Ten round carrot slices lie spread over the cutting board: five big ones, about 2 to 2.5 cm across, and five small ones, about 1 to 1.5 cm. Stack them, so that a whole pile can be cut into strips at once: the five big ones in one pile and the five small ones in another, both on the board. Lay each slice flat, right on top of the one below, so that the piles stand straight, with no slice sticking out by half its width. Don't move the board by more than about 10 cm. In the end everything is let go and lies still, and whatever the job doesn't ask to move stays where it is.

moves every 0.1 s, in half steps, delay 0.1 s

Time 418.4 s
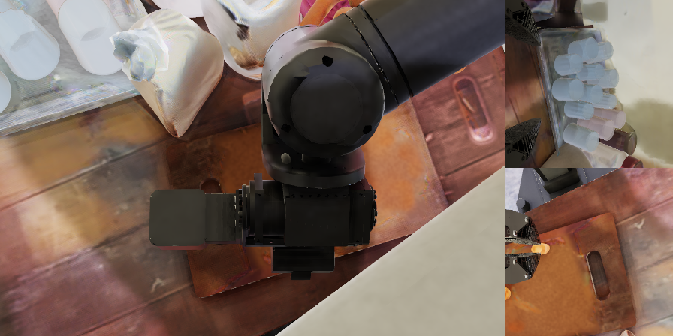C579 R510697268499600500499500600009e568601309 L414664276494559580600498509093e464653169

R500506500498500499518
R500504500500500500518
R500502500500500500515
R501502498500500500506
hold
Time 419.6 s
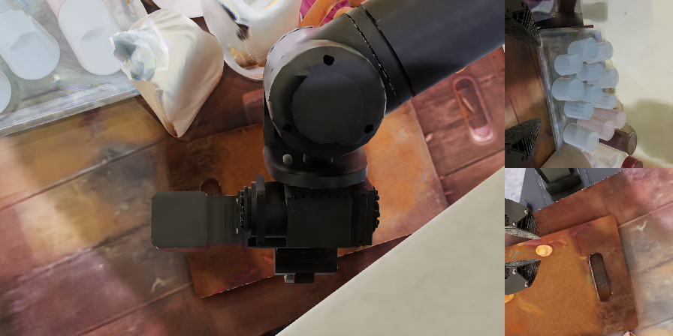C579 R511695268500600500499500600028e569600309 L414664276494559580600498509093e464653169

R535418521502500501540
R552414527502500501536
R556416528501500503540
R549420526501500503531
R526452517502500501520
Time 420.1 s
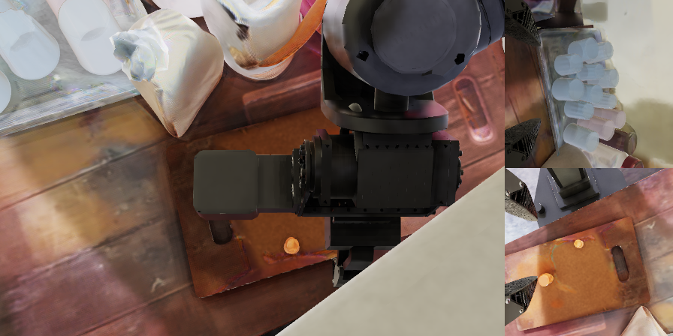C579 R522676272500600499500501600078e580587312 L414664276494559580600498509093e464653169

R505482510504500501510
hold
hold
hold
hold
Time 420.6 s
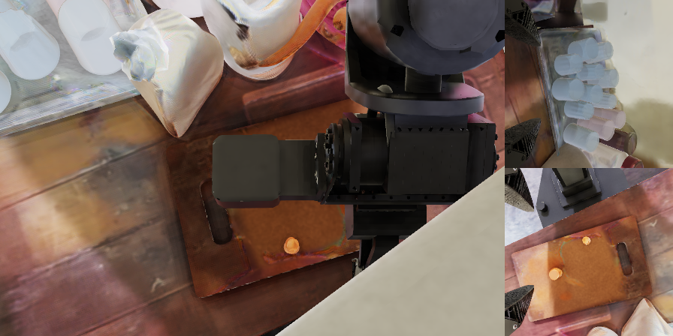C579 R524672273499600500499500600093e584583312 L414664276494559580600498509093e464653169

hold
hold
hold
hold
hold
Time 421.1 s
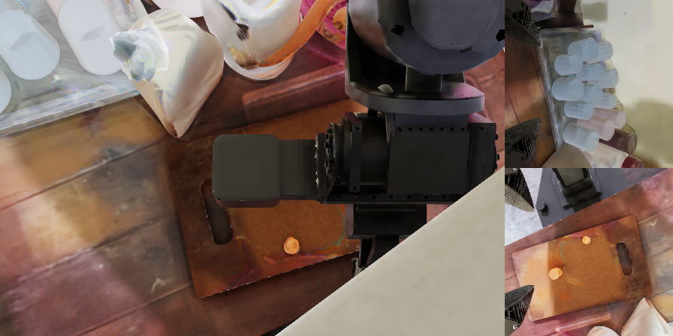C579 R524671274499600501499499600093e584583312 L414664276494559580600498509093e464653169

hold
hold
hold
hold
hold
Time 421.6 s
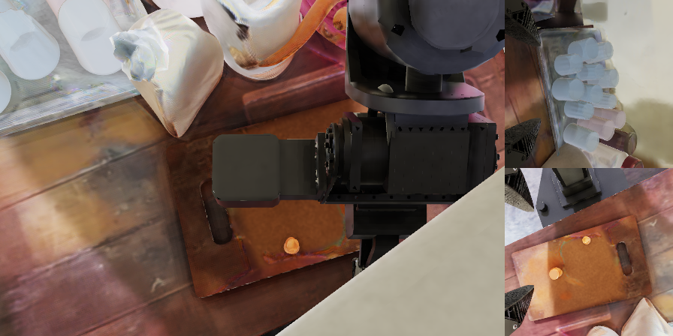C579 R524671274499600501500499600093e584583312 L414664276494559580600498509093e464653169

done
